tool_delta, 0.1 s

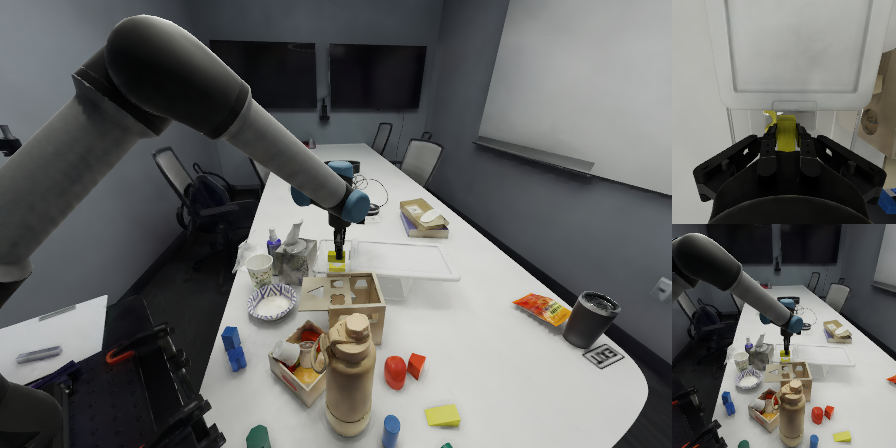R 12 471 718, 0 100 0, -8 0 -100, 27. Camera 592, 0 45 89, 100 0 0

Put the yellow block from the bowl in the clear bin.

R499500539500500500473
